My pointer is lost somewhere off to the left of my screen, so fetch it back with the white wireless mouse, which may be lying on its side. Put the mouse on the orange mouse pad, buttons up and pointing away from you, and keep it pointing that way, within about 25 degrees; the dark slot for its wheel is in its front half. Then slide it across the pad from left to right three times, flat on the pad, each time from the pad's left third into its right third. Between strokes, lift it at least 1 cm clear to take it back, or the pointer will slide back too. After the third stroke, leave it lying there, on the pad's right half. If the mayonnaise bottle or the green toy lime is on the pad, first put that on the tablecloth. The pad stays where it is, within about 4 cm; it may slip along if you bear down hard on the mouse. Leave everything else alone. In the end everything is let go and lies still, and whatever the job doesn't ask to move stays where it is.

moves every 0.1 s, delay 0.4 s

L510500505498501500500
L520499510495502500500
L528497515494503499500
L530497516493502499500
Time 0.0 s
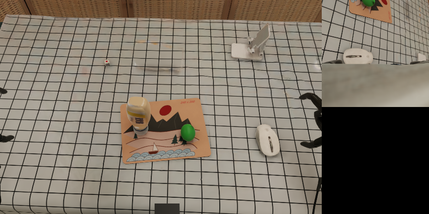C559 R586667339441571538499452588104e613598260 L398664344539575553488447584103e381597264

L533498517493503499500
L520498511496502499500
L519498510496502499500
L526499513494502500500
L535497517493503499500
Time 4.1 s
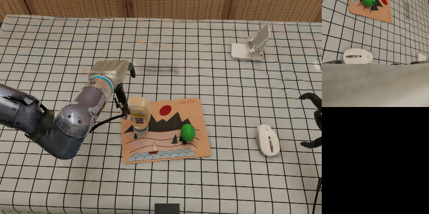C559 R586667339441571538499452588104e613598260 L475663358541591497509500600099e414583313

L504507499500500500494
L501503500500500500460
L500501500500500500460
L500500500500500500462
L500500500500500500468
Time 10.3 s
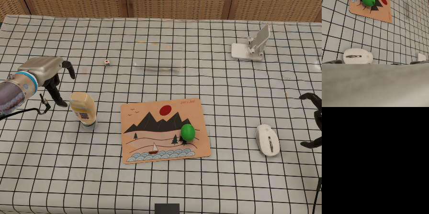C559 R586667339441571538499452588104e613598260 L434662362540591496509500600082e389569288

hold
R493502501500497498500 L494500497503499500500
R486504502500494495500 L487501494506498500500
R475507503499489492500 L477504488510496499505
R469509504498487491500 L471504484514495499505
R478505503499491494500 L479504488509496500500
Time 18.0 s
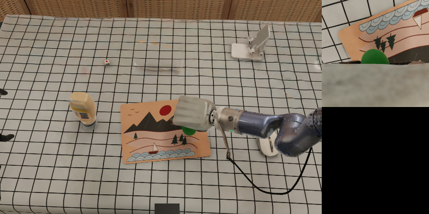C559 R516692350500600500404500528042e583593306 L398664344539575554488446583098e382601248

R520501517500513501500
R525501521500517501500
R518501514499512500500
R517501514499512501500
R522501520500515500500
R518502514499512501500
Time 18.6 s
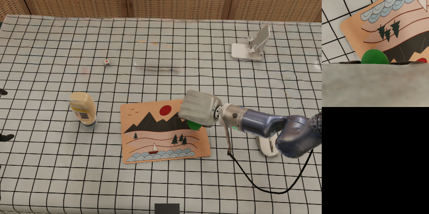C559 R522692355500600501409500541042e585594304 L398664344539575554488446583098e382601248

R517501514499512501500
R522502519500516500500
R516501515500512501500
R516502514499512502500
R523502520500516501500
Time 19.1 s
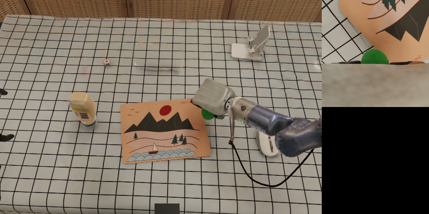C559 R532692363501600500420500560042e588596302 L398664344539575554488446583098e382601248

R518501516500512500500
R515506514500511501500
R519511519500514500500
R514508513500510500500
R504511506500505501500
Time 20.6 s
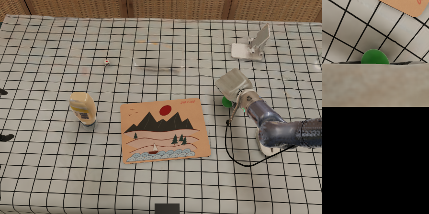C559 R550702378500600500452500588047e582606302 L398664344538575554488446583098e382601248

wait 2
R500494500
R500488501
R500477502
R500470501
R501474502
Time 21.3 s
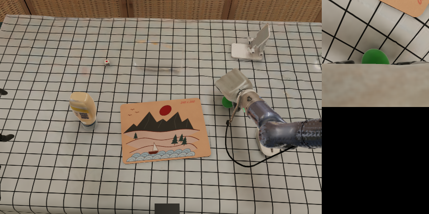C559 R550702378500600500452500588066e583605302 L398664344538575554488446583098e382601248

R501481502
R499490501
R499496502
hold
hold
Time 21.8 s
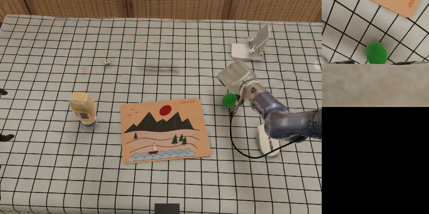C559 R551692378500600500452500588066e585596303 L398664344538575554488446583098e382601248

R501498498500503501500
R503497496499507501500
R506496492498513501506
R508495490498517501506
R509496488498519502507
R508497487498519502506
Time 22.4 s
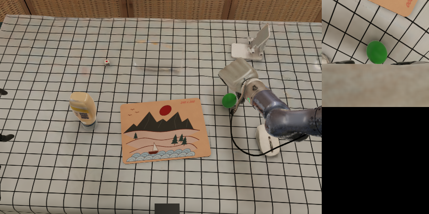C559 R551690378500600500454500589066e586594304 L398664344538575554488446583098e382601248

R507499487498519502507
R507499487498519502506
R508499487498519502507
R507500487498518502506
R507500487498518503507
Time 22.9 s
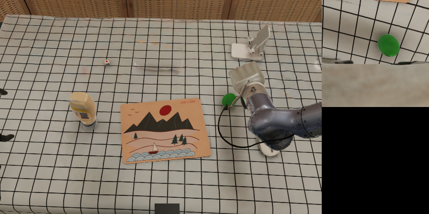C559 R556687372497600497484503599071e581592307 L398664344538575554488446583098e382601248

R508500487498519503506
R509500487499519502507
R508500487499519502506
R508501487498519503507
R508500488499519503505
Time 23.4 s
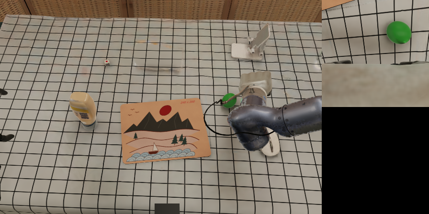C559 R561687365492600495518506598077e576595309 L398664344538575554488446583098e382601248

R508501487500519503506
R508501487499518503505
R509501487499518503506
R509501488500519503506
R508502487500519503507
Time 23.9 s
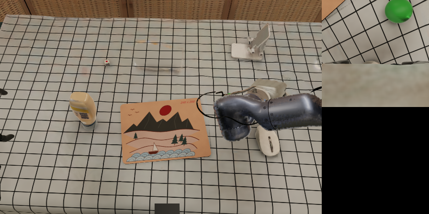C559 R566687358486599497550510586084e572598310 L398664344538575554488446583098e382601248

R508503487500519503505
R508504487500519503506
R508505488500517502506
R505504492500511502500
R503505494500509502505
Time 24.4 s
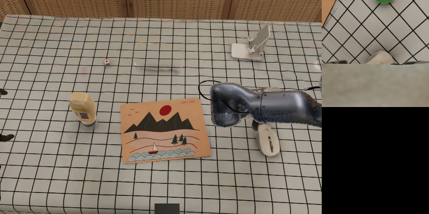C559 R570688351481598502575513565090e570601309 L398664344538575554488446583098e382601248

R503505495500509501505
R503505494500509501500
R502505495500509502500
R501503497500506501500
R501503497501505501505
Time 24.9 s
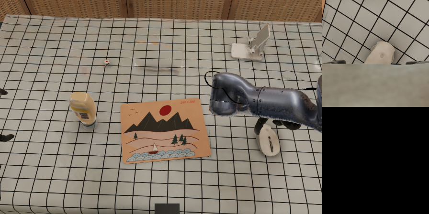C559 R574690347479598507588515545094e568603309 L398664344538575554488446583098e382601248

R501505496501507501505
R502504496500506501500
R500502498
hold
hold
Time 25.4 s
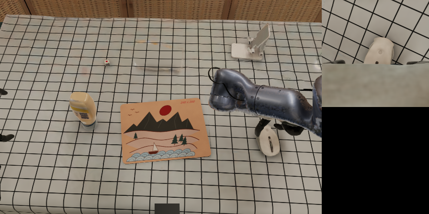C559 R575691345478597511592517535096e567605309 L398664344538575554488446583098e382601248

hold
R499505500
R499510499
R498517499500501500495
R499522500500501500495
R498520500500500500489
R498517500500500500491
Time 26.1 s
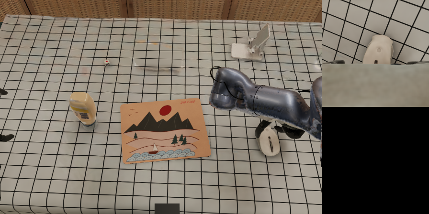C559 R575693344478597512594518530097e566607308 L398664344538575554488446583098e382601248

R499511500500500500491
R499507500500499500494
R500503501500499499488
R500501501500499499488
R500500501500499500488
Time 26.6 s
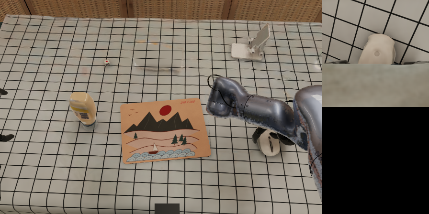C559 R575702344478597512594518528088e562612307 L398664344538575554488446583098e382601248

R500499501500500500488
R500499501500500500488
R500499501500500500488
R500500500500500500488
R500500500500500500494
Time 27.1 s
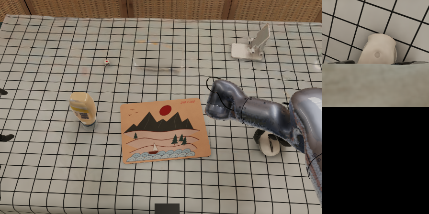C559 R575704344478597512594518529062e560613306 L398664344538575554488446583098e382601248

R500500500500500500494
R500495500500500500494
R500490500500500500504
R501482500
R501477500
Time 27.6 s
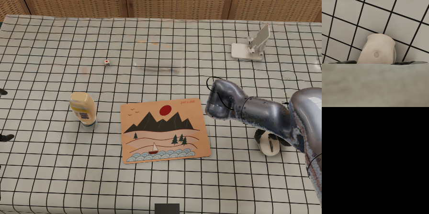C559 R575704344478597512594518529059e561613307 L398664344538575554488446583098e382601248

R502480501
R502486500
R501493499
R500498500
hold
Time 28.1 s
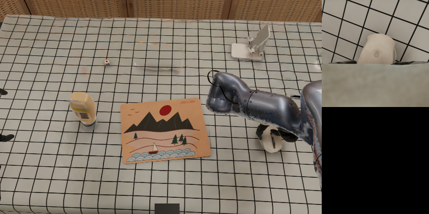C559 R574697344478597512594518529059e564609308 L398664344538575554488446583098e382601248

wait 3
R495500499500496500500
R491500499500492500500
R486500500500486500500
R482499500500482499500
R479500500500480499500
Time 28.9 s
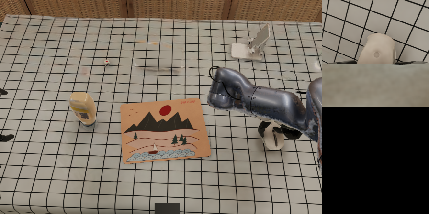C559 R574694344478597512594518530059e565607308 L398664344538575554488446583099e382601248

R480500500501480499500
R479500500501481500500
R479500500500481500500
R479500501500480500500
R479499501500480500500
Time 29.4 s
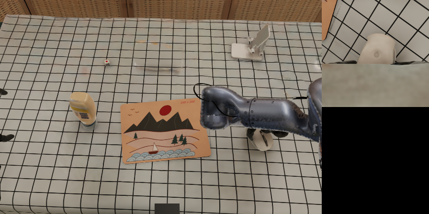C559 R564694344476597505582518555059e566607308 L398664344538575554488446583099e382601248

R479499500501480499500
R479500500501480499500
R478500500500480500500
R478500500500480500500
R478499501501480500500
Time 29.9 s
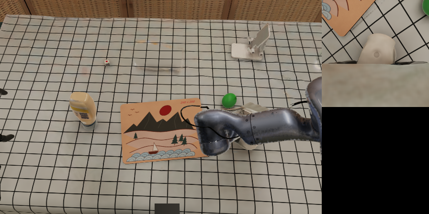C559 R553694344475597496558518580059e567606308 L398664344538575554488446583099e382601248

R478500500500480500500
R478500500500481500500
R478499500501481500500
R478499500501480500500
R478500500500480499500
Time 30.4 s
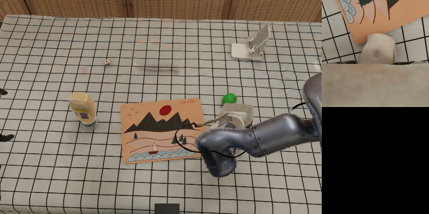C559 R541695344478597488526518595059e566604309 L398664344538575554488446583099e382601248

R478500500500480499500
R478500500500480500500
R479500500500480500500
R478500500500480500500
R477499499501480500500
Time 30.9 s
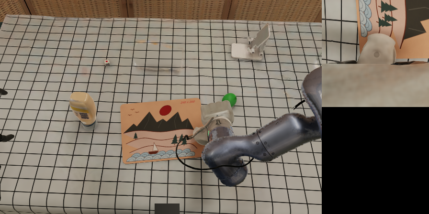C559 R531695344483597482495518598059e566601310 L398664344538575554488446583099e382601248

R478499500501480500500
R479500501500481500500
R479500501500481500500
R479500500501480500500
R479500500501480499500
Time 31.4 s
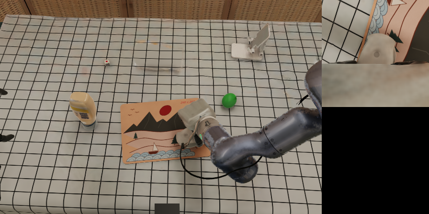C559 R519695344490597477461517590059e567597311 L398664344538575554488446583099e382601248

R479500500500480499500
R479500500500480500500
R479500500500480500500
R478500500500480500500
R478500500501480500500
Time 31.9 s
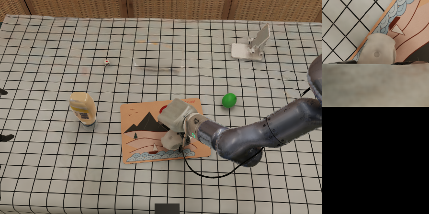C559 R506695344500597475429517569059e567593312 L398664344538575554488446583099e382601248

R479501499501481500500
R479502498500481499500
R478502498500480499500
R478502498499480500500
R478503496498481500500
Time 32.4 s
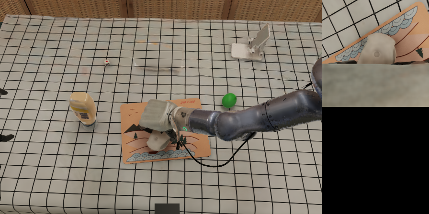C559 R495695344508597478410517539059e568595311 L398664344538575554488446583099e382601248

R480507495498484501500
R482509494498487501500
R486508494497491501500
R491507496498495501500
R495507497
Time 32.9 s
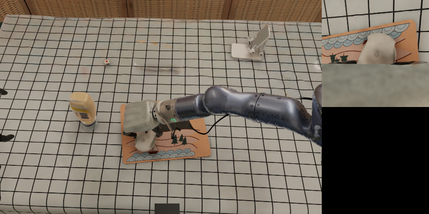C559 R484696345517597484402518505058e567610307 L398664344538575554488446583099e382601248

R497507498499499500500
R497507499500498500500
R498507499
R498506498
R499505499
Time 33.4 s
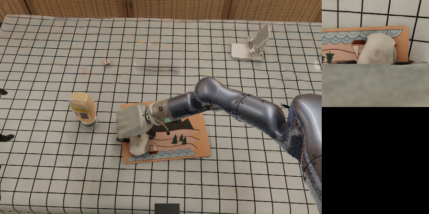C559 R479700344518597484402517494058e558616305 L398664344538575554488446583099e382601248

R499503499
R500502499
R500502499
R500502499
R500502498
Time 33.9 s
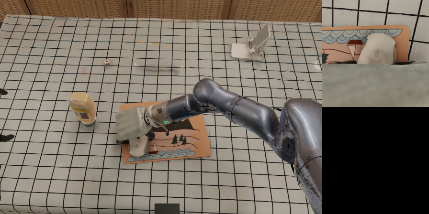C559 R478703344518597484402517492058e555618304 L398664344538575554488446583099e382601248

R500502498
R501502499
R501502499
R501501498
R501501498
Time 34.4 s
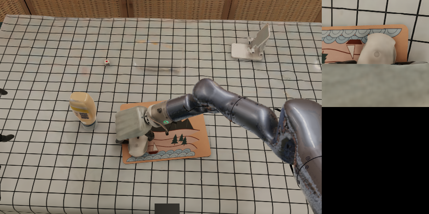C559 R478703345518597484402517493058e555618304 L398664344538575554488446583099e382601248

R501501499
R501501499
hold
R504501499
R508500500
R522500502
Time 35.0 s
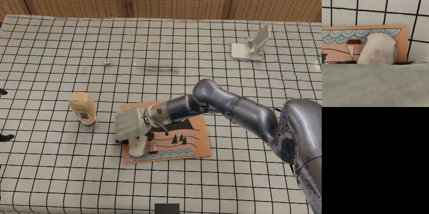C559 R478703344518597484402517493058e555618304 L398664344538575554488446583099e382601248

R534501505
R529501507
R529500507
R534500507
R533500508
R533500508
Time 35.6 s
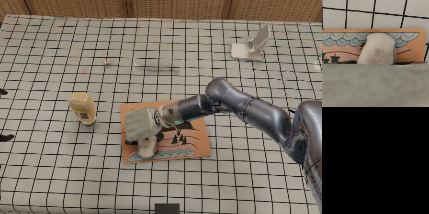C559 R485703344517597484402516491058e560618303 L398664344538575554488446583099e382601248

R536500508
R533500508
R533500508
R536500508
R528500507
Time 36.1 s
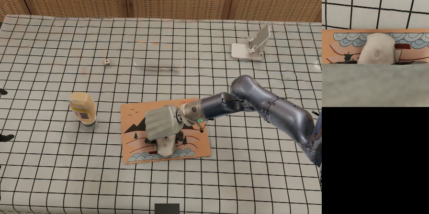C559 R501703345518597484402516491058e570618301 L398664344538575554488446583099e382601248

R516495505
R511491505
R499483504
R486477502
R473483501
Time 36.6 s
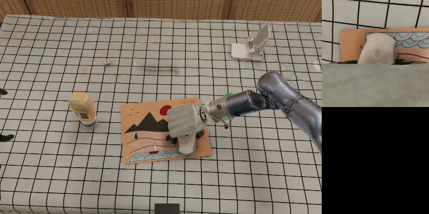C559 R515703346518597484402517491058e576617299 L398664344538575554488446583099e382601248

R468491501
R464494499
R463495499
R462497499
R461497498
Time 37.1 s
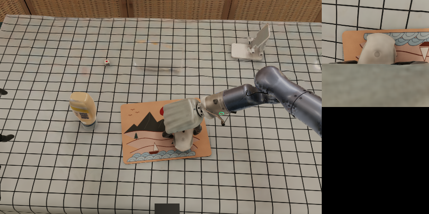C559 R510697346519597483402517492058e578614300 L398664344538575554488446583099e382601248

R475497499
R475499500
R469502500
R464502497
R475509499
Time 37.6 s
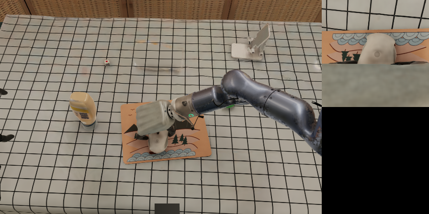C559 R492696344519597484402517492058e569614304 L398664344538575554488446583099e382601248

R484515501
R491512501
R494506500e490502500
R508501503
R521500505
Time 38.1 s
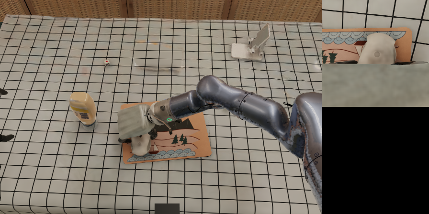C559 R481699344519597485402518491058e559615305 L398664344538575554488446583099e382601248

R533500507
R538500508
R532500507
R532500507
R536500507
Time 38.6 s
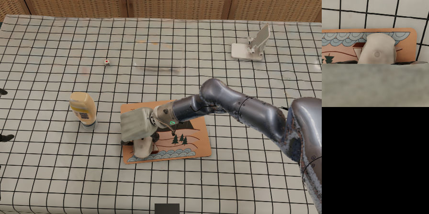C559 R484703344518597484402516491058e559617304 L398664344538575554488446583099e382601248

R532500508
R532500508
R536500508
R534500508
R528498507
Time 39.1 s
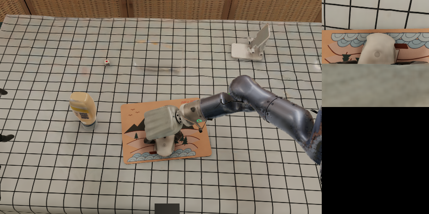C559 R500703345518597484402516491057e570617302 L398664344538575554488446583099e382601248

R526497507
R515489506
R502481505
R482480502
R471484501
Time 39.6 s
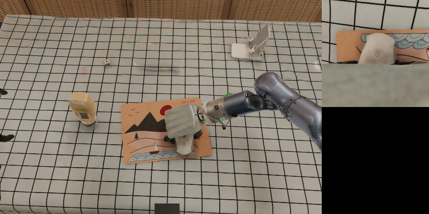C559 R514703346518597484402517491057e576616300 L398664344538575554488446583099e382601248

R475489501
R474493502
R469497501
R460496498
R475497499
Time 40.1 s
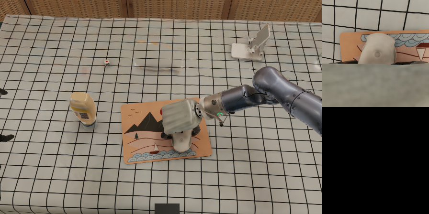C559 R509697345518597483402517492057e578613301 L398664344538575554488446583099e382601248

R475497500
R468499500
R460498497
R476498499
R478504501
